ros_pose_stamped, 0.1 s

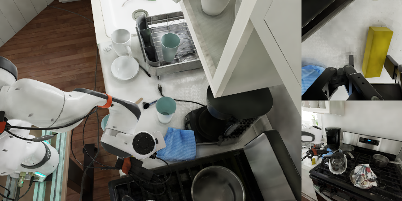R 440 -5 21, -7 23 -97, -88 43 17, 55. Camera 473 -337 1136, 3 45 -89, 100 -6 0
pose: {position: {x: 0.4399, y: -0.0055, z: 0.0205}, orientation: {x: -0.519, y: 0.846, z: 0.119, w: 0.029}}
gripper: {position: 0.0545}

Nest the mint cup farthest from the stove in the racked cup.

pose: {position: {x: 0.4376, y: -0.0061, z: 0.0231}, orientation: {x: -0.517, y: 0.847, z: 0.117, w: 0.030}}
gripper: {position: 0.0537}
